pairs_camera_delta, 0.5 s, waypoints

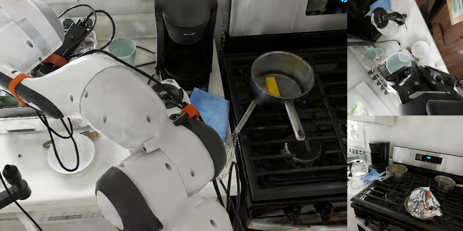R -295 -81 1143, 13 47 87, -43 82 -37, 4. Camera 1183, 0 -58 -82

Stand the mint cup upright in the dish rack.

position x=-76 y=-59 z=+46 rotation rx=-3.4 ry=-25.8 rz=-35.1 grip=-4
